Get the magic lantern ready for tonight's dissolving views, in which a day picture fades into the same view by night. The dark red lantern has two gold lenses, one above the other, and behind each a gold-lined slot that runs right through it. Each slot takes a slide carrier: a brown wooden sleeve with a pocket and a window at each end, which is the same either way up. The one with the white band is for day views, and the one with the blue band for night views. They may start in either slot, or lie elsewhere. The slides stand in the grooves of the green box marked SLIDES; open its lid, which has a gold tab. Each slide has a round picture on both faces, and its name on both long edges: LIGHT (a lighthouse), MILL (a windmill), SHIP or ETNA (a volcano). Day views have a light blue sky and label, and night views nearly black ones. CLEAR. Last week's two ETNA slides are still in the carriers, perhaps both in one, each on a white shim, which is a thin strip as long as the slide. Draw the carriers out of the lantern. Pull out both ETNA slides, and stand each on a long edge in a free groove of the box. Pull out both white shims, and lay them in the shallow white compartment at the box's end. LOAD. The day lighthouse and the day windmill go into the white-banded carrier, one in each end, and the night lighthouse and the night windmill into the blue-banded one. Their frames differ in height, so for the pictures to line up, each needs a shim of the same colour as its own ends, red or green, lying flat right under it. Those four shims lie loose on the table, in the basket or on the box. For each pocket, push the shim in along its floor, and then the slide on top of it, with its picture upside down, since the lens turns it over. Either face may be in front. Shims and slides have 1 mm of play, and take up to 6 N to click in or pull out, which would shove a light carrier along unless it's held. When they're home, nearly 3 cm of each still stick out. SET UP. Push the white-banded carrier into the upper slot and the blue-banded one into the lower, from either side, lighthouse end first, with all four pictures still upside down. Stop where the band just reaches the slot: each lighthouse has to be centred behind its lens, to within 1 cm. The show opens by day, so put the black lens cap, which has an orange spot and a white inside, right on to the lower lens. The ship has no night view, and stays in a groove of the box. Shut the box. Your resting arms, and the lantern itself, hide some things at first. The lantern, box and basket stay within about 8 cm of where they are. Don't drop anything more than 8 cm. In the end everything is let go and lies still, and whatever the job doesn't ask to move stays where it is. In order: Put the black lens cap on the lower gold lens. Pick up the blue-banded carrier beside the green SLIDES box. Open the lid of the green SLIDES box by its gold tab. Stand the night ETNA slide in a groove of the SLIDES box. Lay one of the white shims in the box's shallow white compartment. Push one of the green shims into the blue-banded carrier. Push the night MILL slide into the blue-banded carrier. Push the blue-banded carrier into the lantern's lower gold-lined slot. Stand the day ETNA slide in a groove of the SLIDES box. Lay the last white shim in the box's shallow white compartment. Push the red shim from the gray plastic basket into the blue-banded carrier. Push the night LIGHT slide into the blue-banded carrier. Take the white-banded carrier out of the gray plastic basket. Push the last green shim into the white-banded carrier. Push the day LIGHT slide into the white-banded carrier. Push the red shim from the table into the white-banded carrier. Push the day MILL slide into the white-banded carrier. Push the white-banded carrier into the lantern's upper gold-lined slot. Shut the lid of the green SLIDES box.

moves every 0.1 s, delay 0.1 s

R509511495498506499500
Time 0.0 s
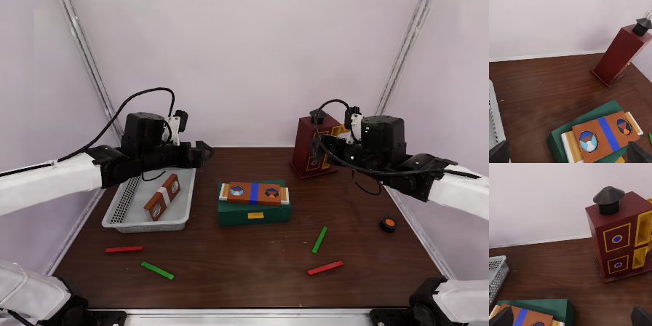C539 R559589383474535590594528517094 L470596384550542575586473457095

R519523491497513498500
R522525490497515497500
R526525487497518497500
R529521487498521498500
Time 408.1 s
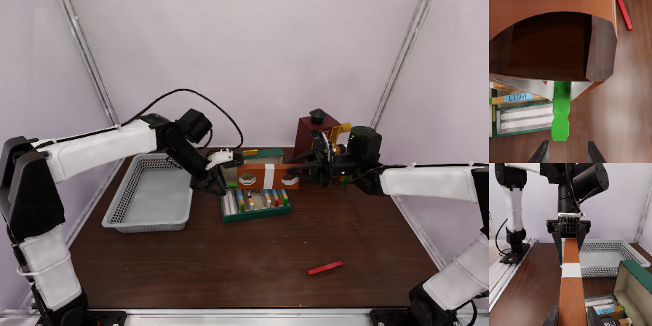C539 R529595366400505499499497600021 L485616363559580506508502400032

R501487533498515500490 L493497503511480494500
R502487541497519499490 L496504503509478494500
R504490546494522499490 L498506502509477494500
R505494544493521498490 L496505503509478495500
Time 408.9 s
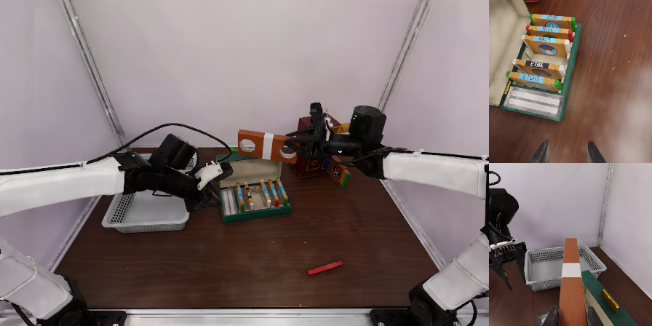C539 R529580383404503526526493596021 L483621357559572537542513410032

R504509518495507500490 L497502507514465489500
R503514514494505499490 L497501510514464489500
R503513513495504500490 L497500512514464488500
R502513512495504500490 L496500513514463488500
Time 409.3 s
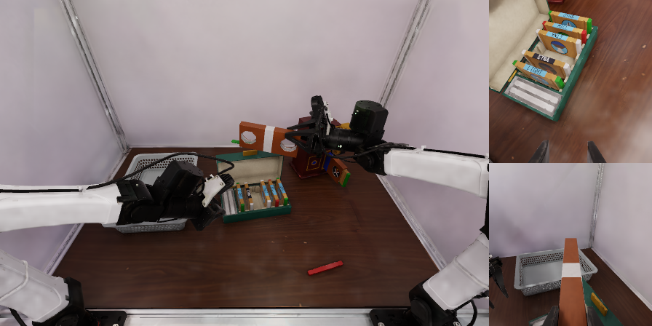C539 R530580385405504529529493595021 L486625354552564556562517423032

R502511511496503500490 L496504514514463488500
R501506507498502500490 L497509514513462489500
R501500502 L496511515513462490500
R501497500 L496509515514462490500
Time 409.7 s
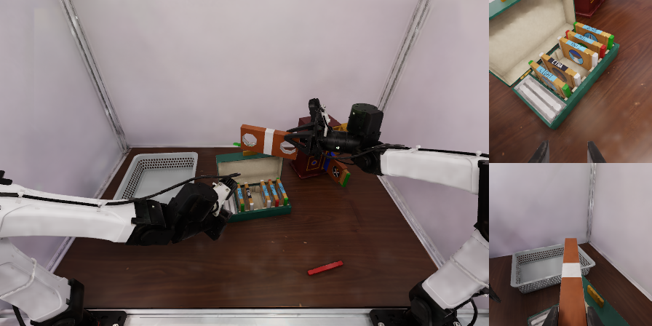C539 R530583388406506532532498595021 L490629355540555573580517443032

R500497499 L498505516515462489500
R500497498 L503498517516463488500
R500497498 L506494517517463487500
R500497498 L504495516517464488500
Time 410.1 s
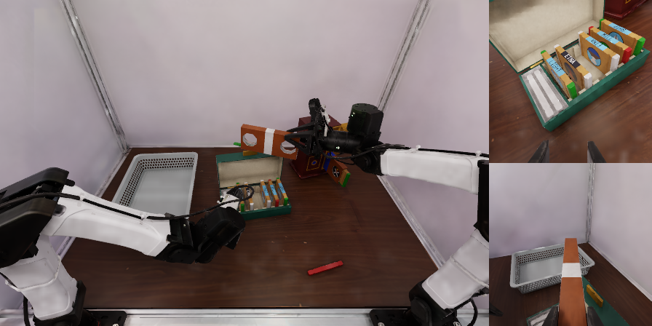C539 R531583388406506532532498595021 L495635357521547586593516468032

R500497498 L502498513516464490500
R500498498 L499501511516465492500
R500498498 L499503512515467494500
R500499499 L497504512515470496500
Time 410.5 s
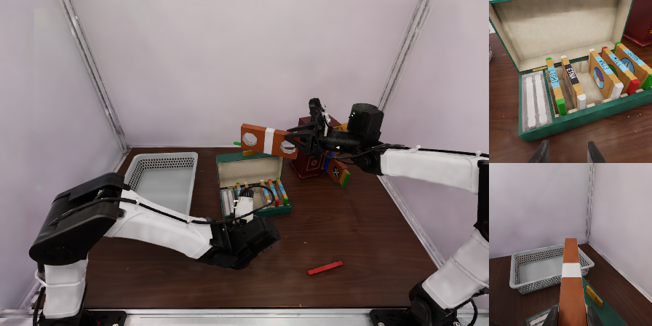C539 R531583388406505532532497595021 L504637361502538592600505496032

L490503509513475499500
L482501510511482502500
L476499510510488505500
L477496512510492506500
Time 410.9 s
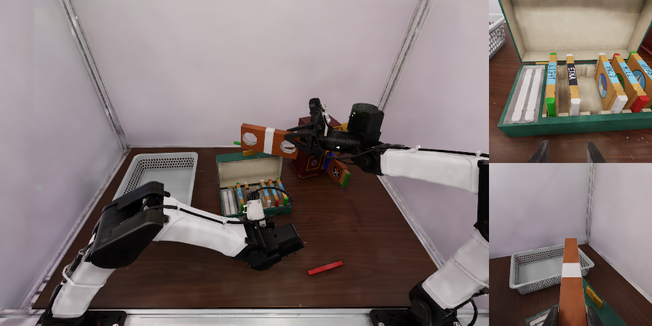C539 R531583388406505532532497595021 L506641363489536593599500512032

L481496513510494506500
L481498515509494506500
L480501515508494507500
L480502513508495508500
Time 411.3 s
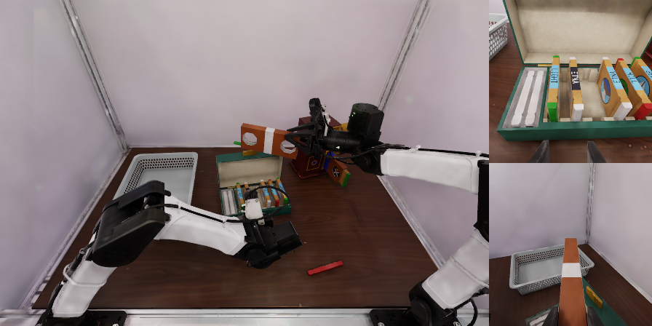C539 R531583388406505532532497595021 L506641366488534593599496514032

L481503512508495509500
L481503510507496509500
L483500508507495509500
L482499506507495508500
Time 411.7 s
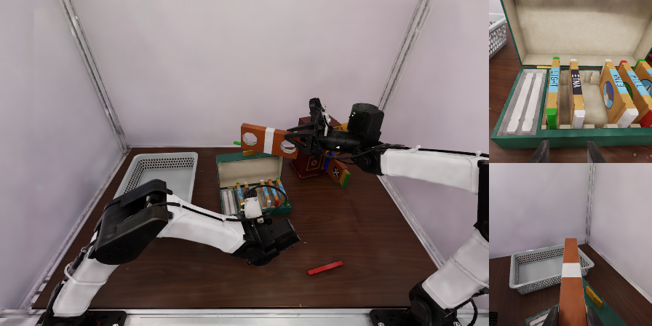C539 R531583388406505532532497595021 L506642368488534593599496514032

L482498504507495508500
L483498504507495508500
L482498504506495509500
L483498503506495508500
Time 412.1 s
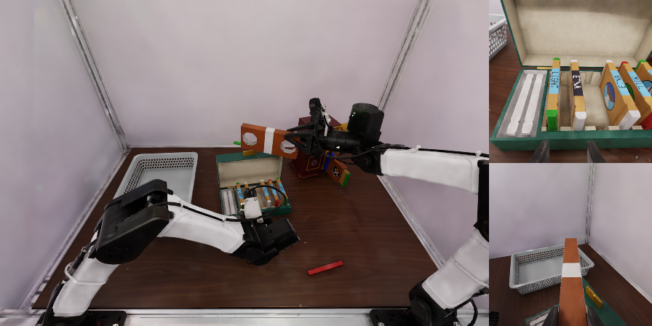C539 R531583388406505532532497595021 L505643369487532594599497515032

L486497503505496507500
L490497501504497505500
L494497500503499504500
L497498500
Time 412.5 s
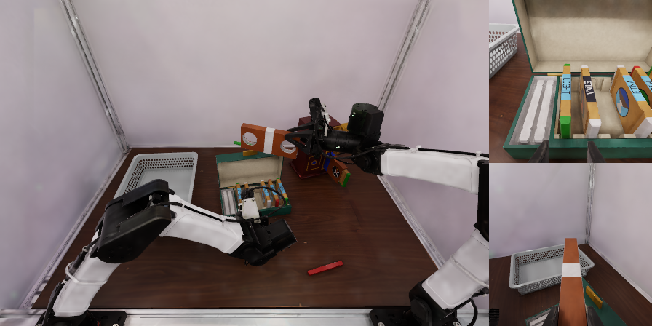C539 R531583388406505532532497595021 L501642370482527595598502518032

hold
L502497500
L504497500
L503497500500500497500
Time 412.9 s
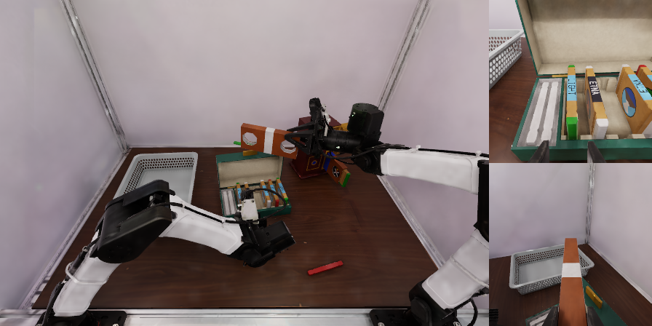C539 R531583388406505532532497595021 L500642370481526595598505518032

L503497500
L503498500
L503498500
L503498500
L503498500
L503498500
L502498500
hold
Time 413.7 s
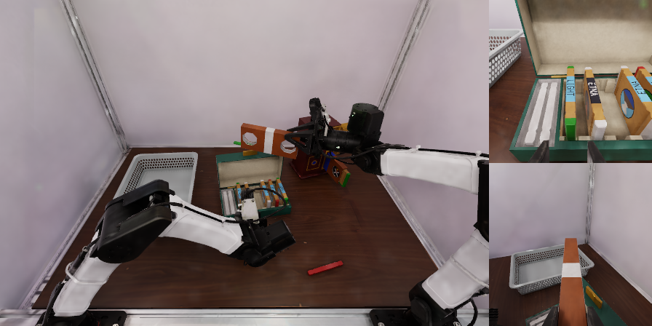C539 R531583388406505532532497595021 L501642370481526595598503518032

hold
hold
L502503507500501499500
L504505515500502498500
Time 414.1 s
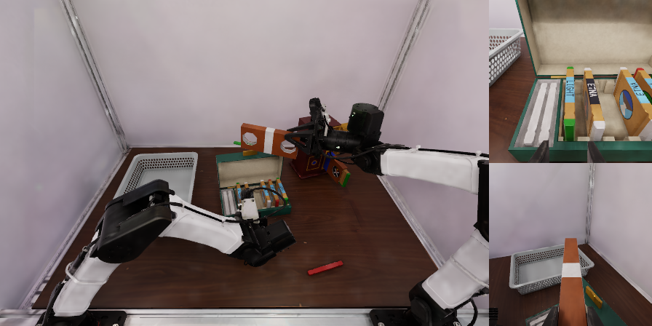C539 R531583388406505532532497595021 L501642370481526595598503519032

L503509520500501498495
L499513521499501500495
L497517517498502502500
L496520512498502504500
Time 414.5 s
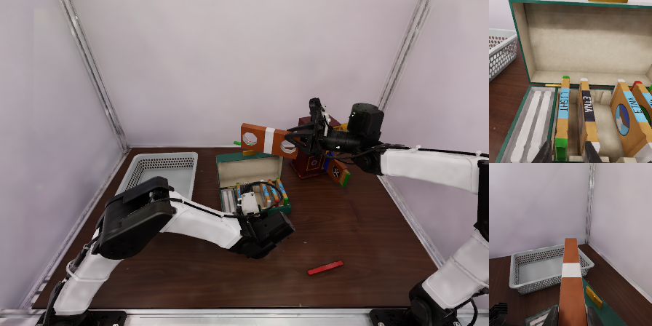C539 R531583388406505532532497595021 L502641376482525595598497520027

L496520508498502505500
L495520507497502505500
L493520506497501505500
L492521507497501505500
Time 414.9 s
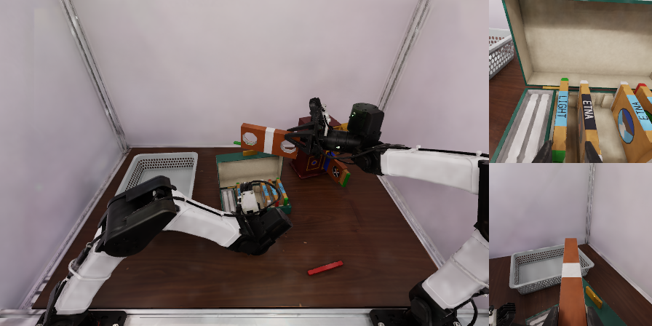C539 R531583388406505532532497595021 L502642378482525595598497519027

L491522507497501505500
L492522505496501506500
L492522503496501506500
L492523503496501506500
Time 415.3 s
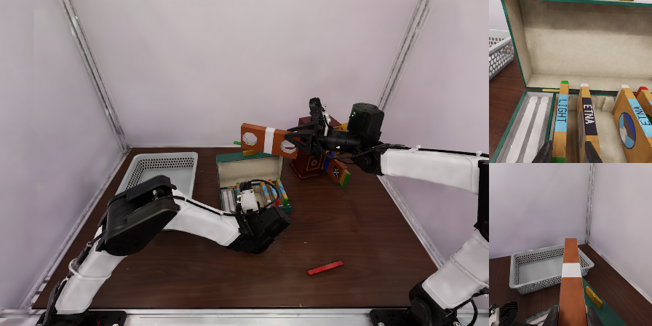C539 R531583388406505532532497595021 L501642379482524595598497520027

L492523503496501506500
L492522503496501506500
L492522502496502505500
L493522502495502505500
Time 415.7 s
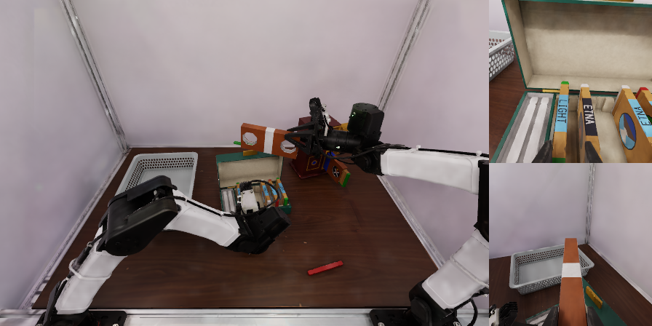C539 R531583388406505532532497595021 L501642379481523596598497520027

L493522502495502505500
L495518501495501505500
L499507498498501503500
L504495496
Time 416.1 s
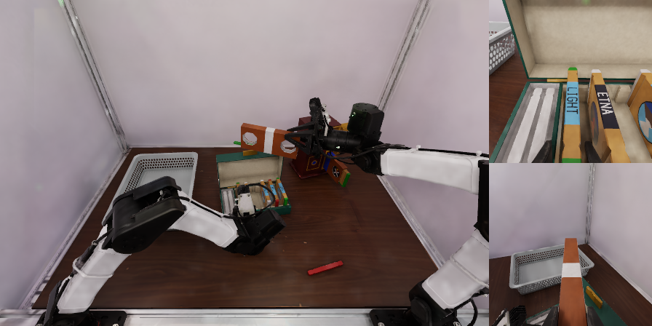C539 R531583388406505532532497595021 L498648381480526594598502520027

L504494494
L504493492
L504493492
L503493494
L503493495
L503493495
L503493495
L503493495
L503493495
L503493495
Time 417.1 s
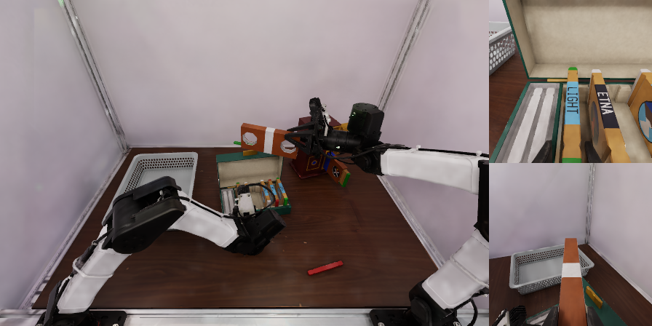C539 R531583388406505532532497595021 L498648380480526594598502520027

L503493496
L503493497
L503493499
L503493499
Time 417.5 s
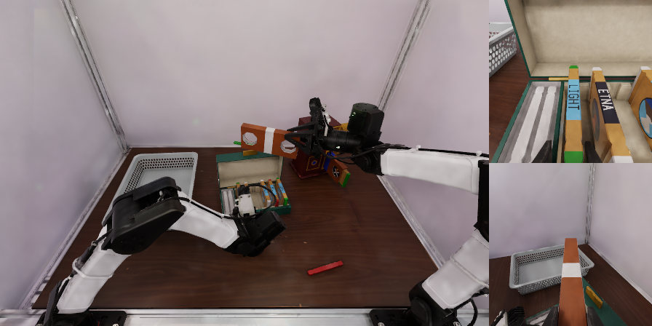C539 R531583388406505532532497595021 L498649379480526594598504520027

L503493499
L503494500
L503494501
L502494501
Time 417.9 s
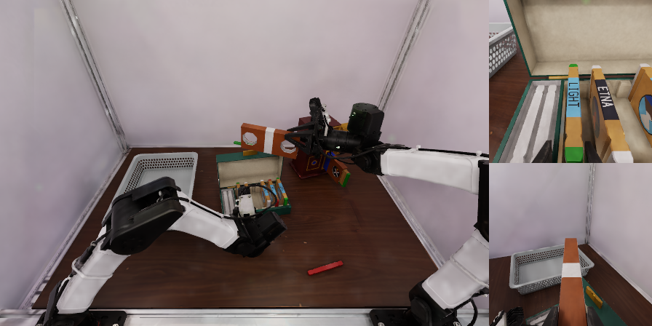C539 R531583388406505532532497595021 L498649379480527594598505519027

L502494501
L502496502501501498500
L502498504
L502498504
L500498504
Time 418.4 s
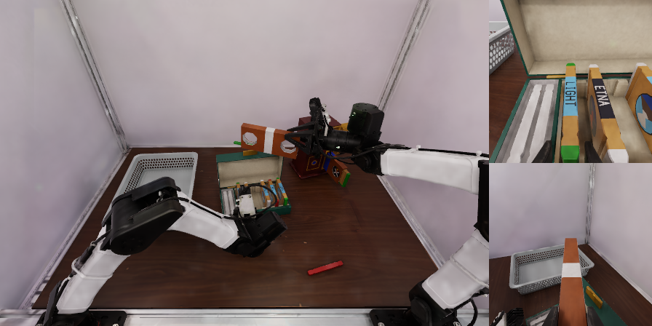C539 R531583388406505532532497595021 L499649379482528594598504518027

L499498503
L498498503
L498498503
L498498503
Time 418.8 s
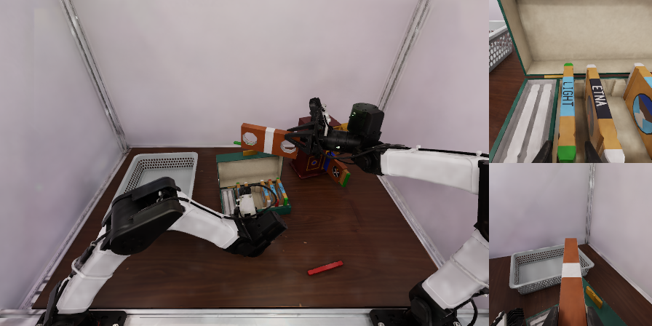C539 R531583388406505532532497595021 L500649379482528594598503518027

L497498503
L497499502
L497500500
L498499500
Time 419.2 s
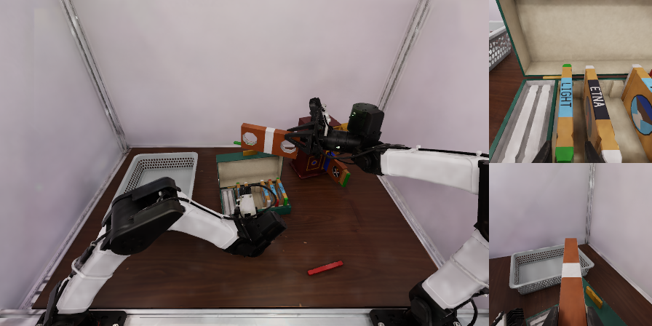C539 R531583388406505532532497595021 L500648379483527595598503517027

L498499500
L498498500
L499498500
L499498500
L499498500
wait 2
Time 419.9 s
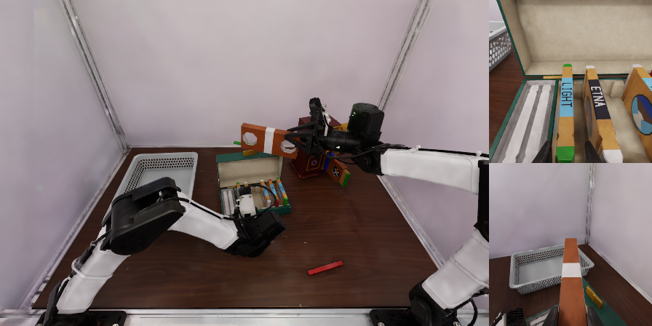C539 R531583388406505532532497595021 L500648379482527595598503517027

L499499500500500500473
L499499500500500500473
L500500500500500500487
L500500500500500500489
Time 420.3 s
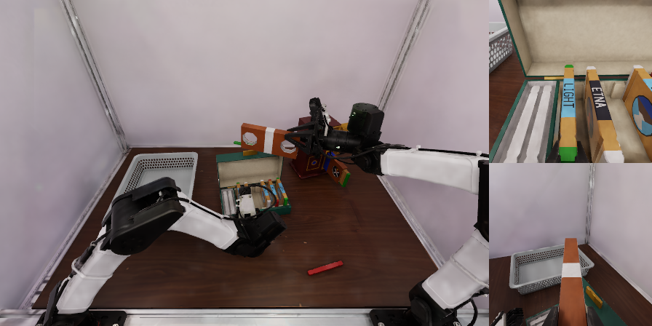C539 R531583388406505532532497595021 L500648379482527595598503518011

L500500500500500500489
L500500500500500500489
L500497499502500500490
L500495498504500501490
L500495499504500501490
L499495500503499501490
L499495501503499501490
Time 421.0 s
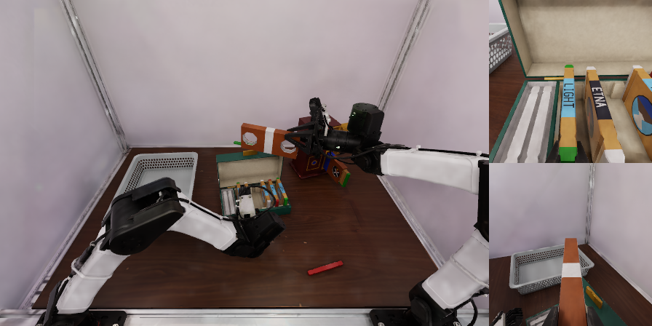C539 R531583388406505532532497595021 L499648379483526595599503517012

L499495501
L499495501
L498495501503498500490
L498492501
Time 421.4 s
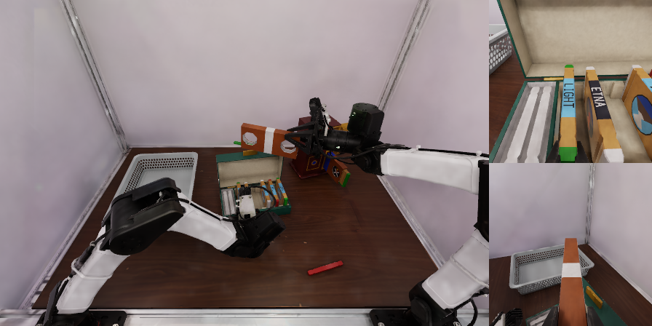C539 R531583388406505532532497595021 L499648379483525595599504517012

L498489501502498501490
L498490500
L499489500
L499488500
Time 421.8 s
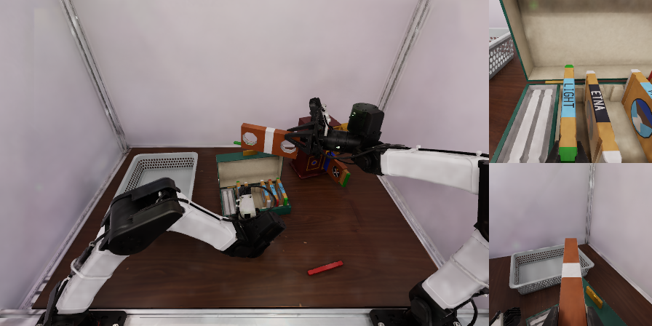C539 R531583388406505532532497595021 L499646379482524596598503518012

L499489500
L499489500
L500489500
L500491500
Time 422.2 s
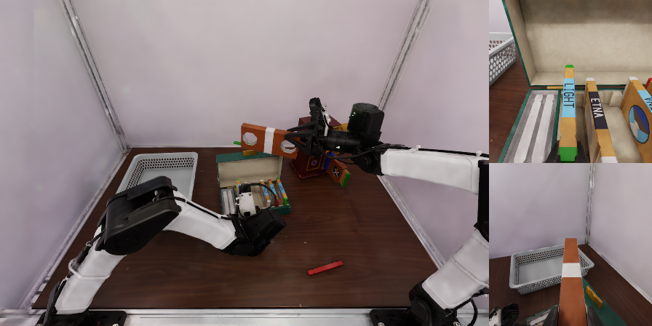C539 R531583388406505532532497595021 L499644379482523596598503518012

L500490500
L501489501
L501489501
L502489501
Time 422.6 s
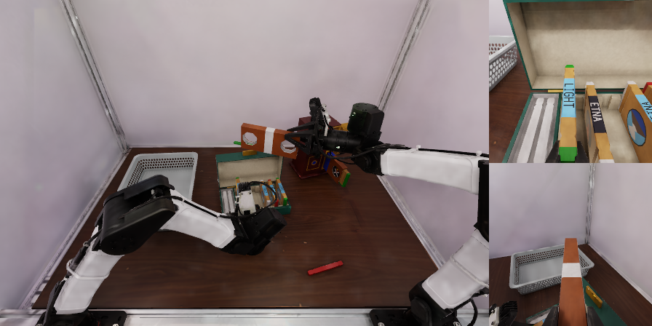C539 R531583388406505532532497595021 L499641379482523596598503518012

L503488501499501500490
L504489501
L505491501
L505495501
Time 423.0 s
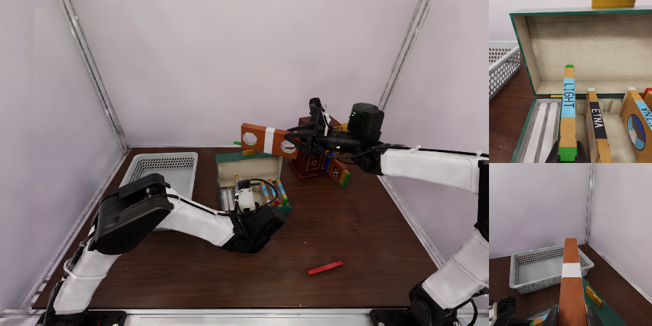C539 R531583388406505532532497595021 L498638378481522596598504519012

L505498501
L505499501
L505499501
L505499501
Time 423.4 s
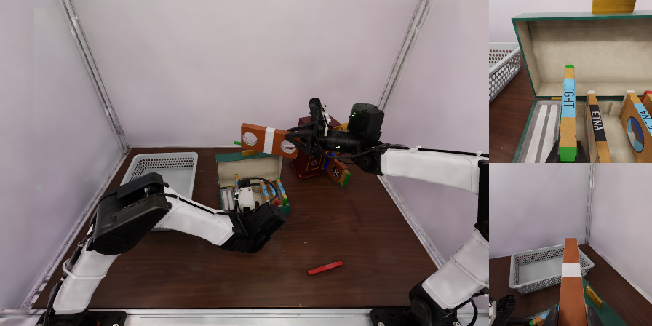C539 R531583388406505532532497595021 L498638378481522596598504519012

L505499501
L505499501
L504501501
L503502501
